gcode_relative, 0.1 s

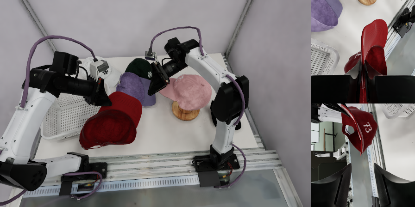R 240 -15 281, -34 88 -34, 56 -10 -82, 45. L 196 151 286, 24 -72 -66, -70 -60 39, 4. Camera -190 -9 841, 55 -3 -84, -7 -100 0

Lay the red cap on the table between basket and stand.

T1 G91 G1 X0.1 Y0.2 Z-0.4 A0.0 B0.1 C0.1 S44.6
T2 G91 G1 X0.0 Y0.0 Z0.0 A0.0 B0.0 C0.0 S0.0
